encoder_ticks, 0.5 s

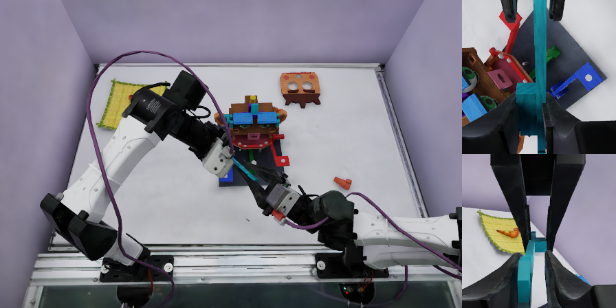R joints 75 56 28 47 15 -38, 155 12 316, 49 82 30, 64 -57 52, 17. L joints -35 85 97 -77 42 98, 217 48 287, -13 -73 -68, -64 58 -50, 17. Camera -164 54 954, 49 -2 -87, -2 -100 1
2897,2686,2363,2583,2218,1614,17,1645,3010,3156,1167,2521,3167,17

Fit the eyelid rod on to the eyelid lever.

2927,2596,2309,2536,2250,1605,17,1645,3010,3156,1171,2527,3167,0
